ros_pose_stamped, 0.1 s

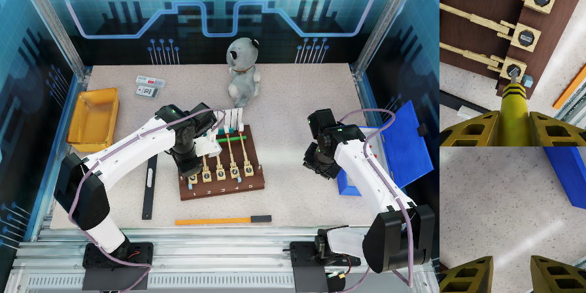R 225 -289 129, 17 -11 -98, -58 -81 0, 27. L 222 95 152, 4 -2 -100, -88 -47 -2, 21. Camera -173 7 956, 50 0 -87, -1 -100 0
right_pose: {position: {x: 0.2246, y: -0.2887, z: 0.1291}, orientation: {x: 0.947, y: -0.304, z: 0.097, w: 0.029}}
right_gripper: {position: 0.0267}
left_pose: {position: {x: 0.2225, y: 0.0953, z: 0.1525}, orientation: {x: 0.856, y: -0.517, z: 0.022, w: 0.001}}
left_gripper: {position: 0.0206}

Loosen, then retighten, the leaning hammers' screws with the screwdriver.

right_pose: {position: {x: 0.2247, y: -0.2888, z: 0.1291}, orientation: {x: 0.947, y: -0.304, z: 0.097, w: 0.029}}
right_gripper: {position: 0.0257}
left_pose: {position: {x: 0.2248, y: 0.0960, z: 0.1458}, orientation: {x: 0.855, y: -0.519, z: 0.022, w: 0.000}}
left_gripper: {position: 0.0000}
